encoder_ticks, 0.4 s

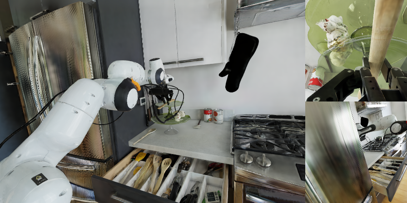R joints -8 43 14 -52 -11 123 3, 871 3 247, 46 1 -89, 0 100 2, 21. Camera -137 -413 454, 87 46 -17, 45 -89 -9
1955,2537,2212,1454,1919,3450,2087,21

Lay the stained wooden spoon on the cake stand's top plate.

1952,2531,2215,1442,1920,3460,2089,42
